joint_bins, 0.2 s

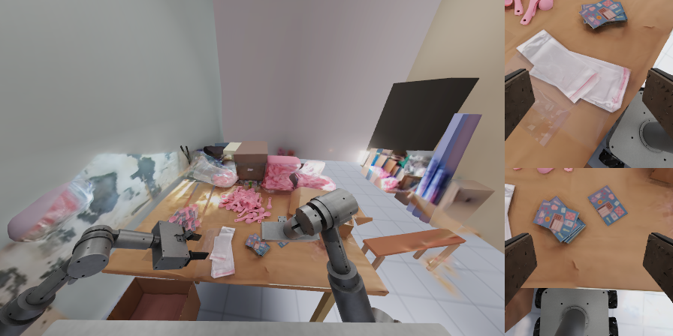R joints 129 -125 -103 -119 -25 124 24, 407 -103 207, 52 0 -86, 0 -100 0, 78. L joints 89 94 -66 -134 -25 76 6, 408 190 148, 39 -59 -71, -83 -56 1, 78. Torso joints 316. Base. Head 0 26. Camera 70 0 660, 89 0 -46, 0 -100 1

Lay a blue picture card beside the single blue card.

128 128 128 128 128 128 128 255 128 128 128 128 128 128 128 255 128 136 128 128 128 128
